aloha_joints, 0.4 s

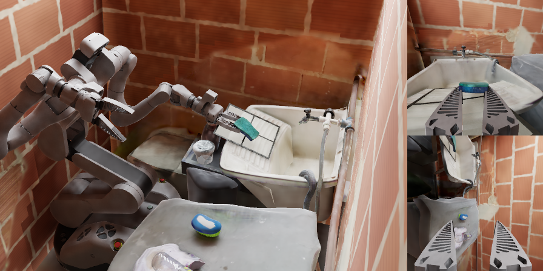R joints -99 -46 124 -167 28 -38 70, 328 -344 292, 94 -2 -35, 35 -3 94, 119. L joints 65 -8 -1 -149 18 54 -25, 586 182 24, 96 -17 -21, -17 -99 0, 65. Camera 983 -1406 1088, -28 78 -56, 94 34 0
[1.129, -0.146, -0.015, -2.592, 0.312, 0.943, -0.443, 0.54, -1.736, -0.805, 2.166, -2.923, 0.489, -0.655, 1.222, 0.99]

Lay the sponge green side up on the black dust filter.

[1.136, -0.125, -0.045, -2.577, 0.235, 0.939, -0.409, 0.50, -1.736, -0.805, 2.166, -2.923, 0.489, -0.655, 1.222, 0.99]
